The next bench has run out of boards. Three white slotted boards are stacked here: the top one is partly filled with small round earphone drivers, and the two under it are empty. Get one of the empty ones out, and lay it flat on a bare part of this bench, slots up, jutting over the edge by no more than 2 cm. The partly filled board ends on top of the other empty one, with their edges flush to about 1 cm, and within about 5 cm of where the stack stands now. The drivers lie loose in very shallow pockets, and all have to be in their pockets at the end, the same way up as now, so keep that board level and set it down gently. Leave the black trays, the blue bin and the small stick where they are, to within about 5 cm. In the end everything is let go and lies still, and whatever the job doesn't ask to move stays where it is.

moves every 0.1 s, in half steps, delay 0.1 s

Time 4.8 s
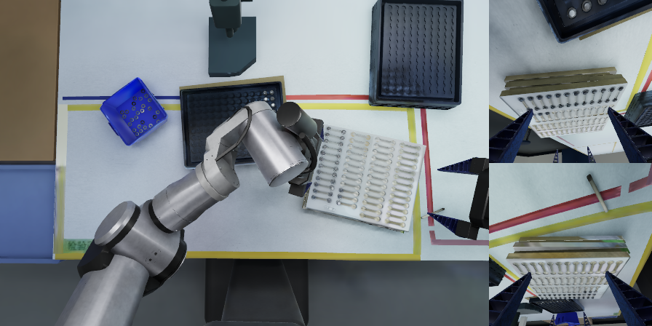C588 R608668236464593510474501403104e614599169 L538670255541591496527493596103e455613220

Le491492510
hold
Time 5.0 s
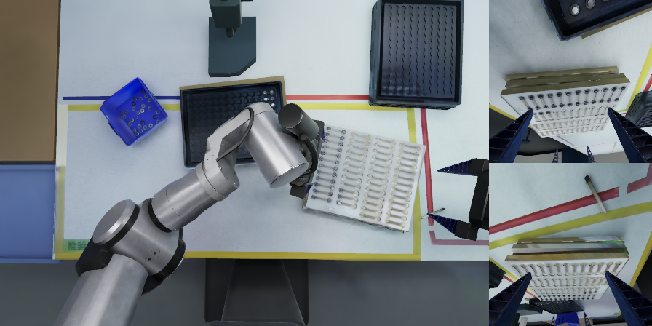C588 R608669236464593510474500404104e614599168 L539670254541591495526493596103e455613221

hold
hold
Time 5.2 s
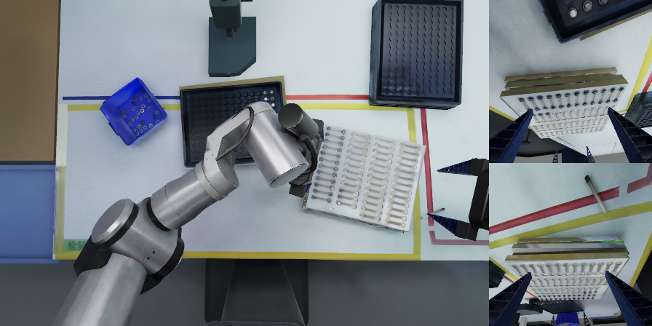C588 R608669236464593510474500404104e614599168 L539670255541591496526493596103e455612221

hold
R496522500 L500522500500502500460
R492544500 L498544500500500500460
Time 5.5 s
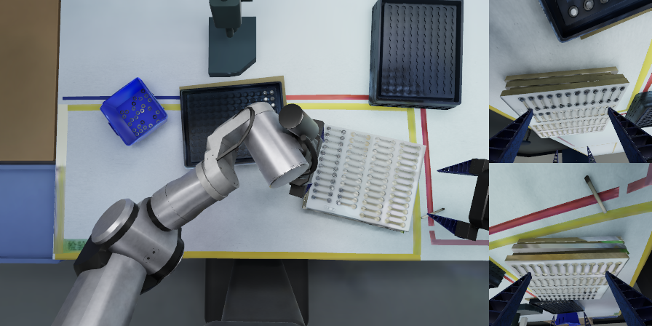C588 R608670236464593510473500404104e614600168 L539670255541591496527493596096e455613221

R488560499 L496560498498500500460
R490562502 L500564496498500500460e498498502
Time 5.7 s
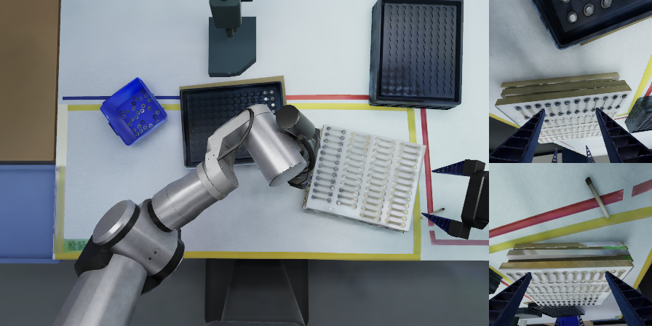C588 R607675236465593510473500404104e613601169 L539675255541591496527492596064e455613221

R494556500 L498558496498500502460e496492508
R496550500 L492550502500500504460
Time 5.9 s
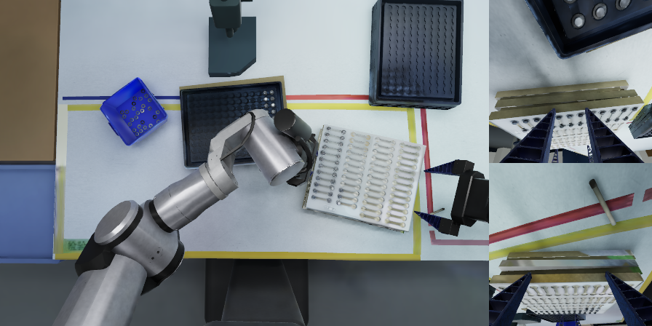C588 R607681236465593510474500404104e611604170 L539682255542591495527493596034e455613221

R494534502 L502536500500500500474
R490524502 L512524495500500500492
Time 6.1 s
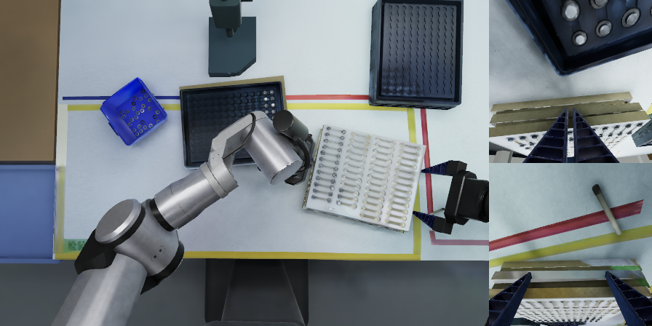C588 R606686236464593510473500404104e610605171 L539686255541591495527493596004e456613221

R488510505 L512512493e504488510
R486504505 L512502495e501484516
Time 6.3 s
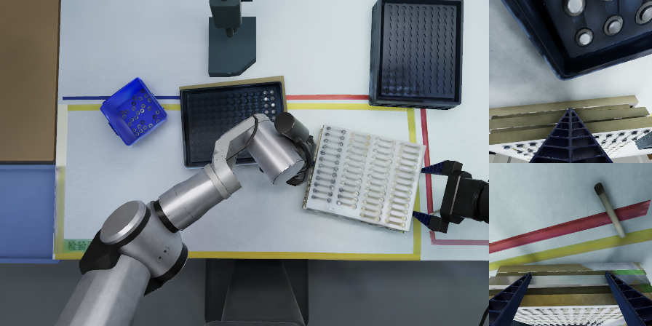C588 R606688236464593510473500404104e610606171 L540688254541591495527493596000e457613221

R484500507 L514496497
R478498507 L522492491
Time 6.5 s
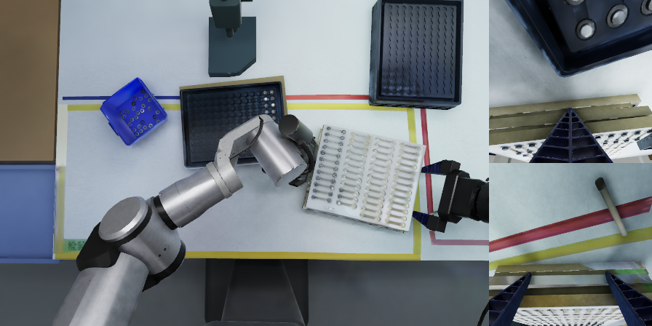C588 R605688236465593510473500404104e609606171 L541688254541591495527493596000e457611222

R476496509 L525488489502502498500
R473494511 L531484486e507484512
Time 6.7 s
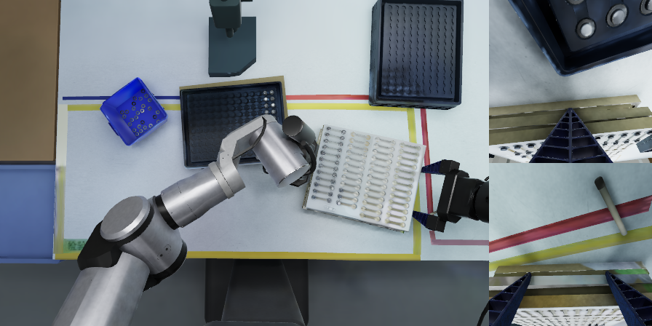C588 R605688236466594509473500404104e609607171 L541688254539592496527493596000e458610222

R471492511 L535482486500504494500e509480516
R471492511502498506500 L535480486500504494500
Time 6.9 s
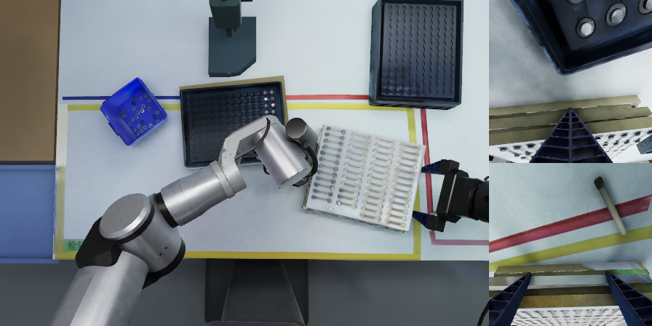C588 R605688236468594509473500404104e609607171 L541688254538593496527493596000e458609224

R469490514504498506500 L537476484500502492500
R467486516504498506500 L543472482500502490500
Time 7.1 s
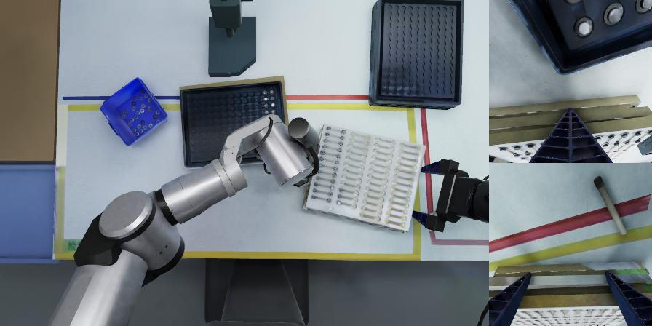C588 R605688236468594509473500404104e609607171 L541688254537593496527493596000e458608224

R467482516504498508500 L543468482500504490500
R469480516504498508500 L543466482500504490500e505482514
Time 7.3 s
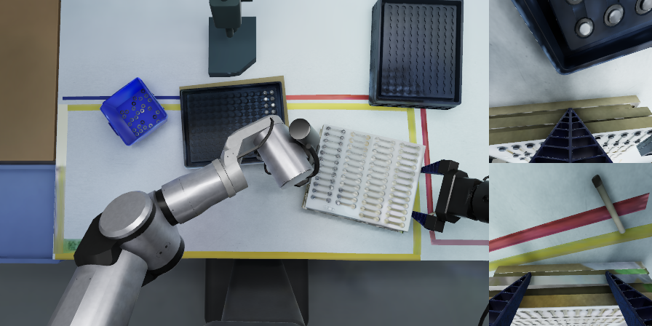C588 R604688236469595509473500404104e609607170 L541688254536593497526493596000e458608225

R471484515504498508500 L543468482499504488500e505482514
R471486515504498508500 L545470482499506488500
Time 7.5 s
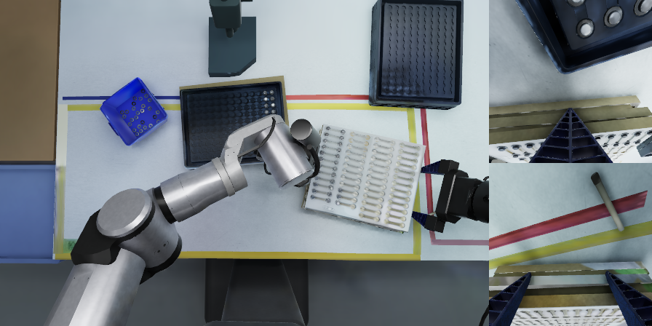C588 R604687236469595509472500404104e609606170 L541688254536593497526493596000e458607226

R471488515504498510500 L545472482497504488500
R471488515504498510500 L545472482497504488500
